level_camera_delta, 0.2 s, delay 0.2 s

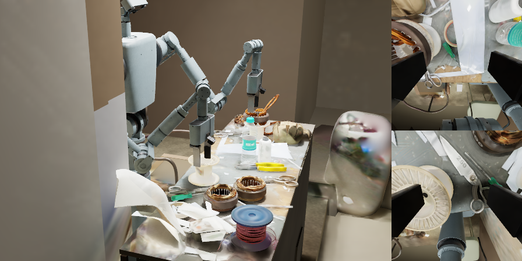R 27 770 1760, 1 100 0, -46 0 -89, 88. L 282 677 2189, -3 100 3, -33 1 -94, 88. Camera 902, 0 34 94, 100 0 0

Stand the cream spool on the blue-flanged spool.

R492505529500486502500 L498501498500500500500
